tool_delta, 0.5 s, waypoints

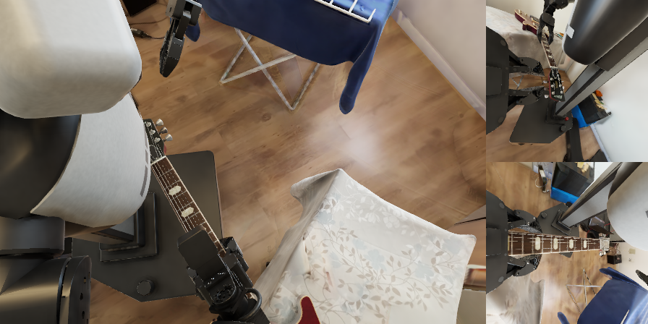R -70 720 35, -27 87 42, 84 -1 55, 51. L -181 665 435, -35 53 -77, -40 66 64, 24. Camera 749, 0 95 31, 100 0 0

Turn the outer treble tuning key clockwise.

R500500500500500500459 L506497497499499499499
